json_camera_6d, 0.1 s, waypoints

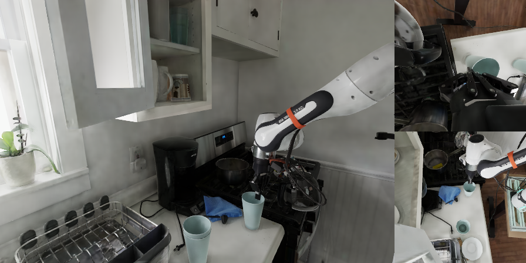R 256 271 799, -7 99 15, -74 4 -68, 3. Camera 566, -2 -97 -22
{"arm": {"position": [0.256, 0.271, 0.799], "rotation": [0.673, 0.157, -0.723, -0.736, 0.045, -0.675], "gripper": 0.003}}

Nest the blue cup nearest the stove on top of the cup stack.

{"arm": {"position": [0.219, 0.215, 0.760], "rotation": [0.678, 0.146, -0.721, -0.732, 0.043, -0.680], "gripper": 0.000}}
